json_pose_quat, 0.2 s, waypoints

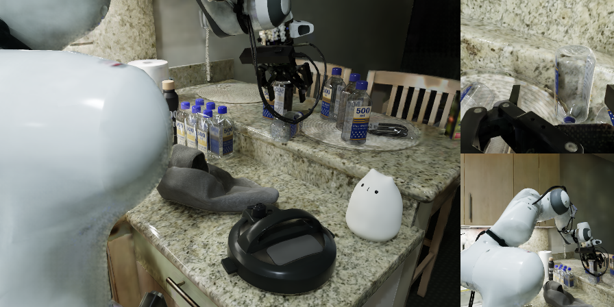R 758 117 247, 23 -12 -97, 2 99 -11, 89. Camera -95 -265 501, 76 51 -41, 56 -83 0
{"arm": {"position": [0.758, 0.117, 0.247], "rotation": [0.117, 0.003, 0.991, -0.058], "gripper": 0.089}}

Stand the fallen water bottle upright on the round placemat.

{"arm": {"position": [0.807, 0.141, 0.227], "rotation": [0.114, -0.027, 0.993, -0.013], "gripper": 0.088}}
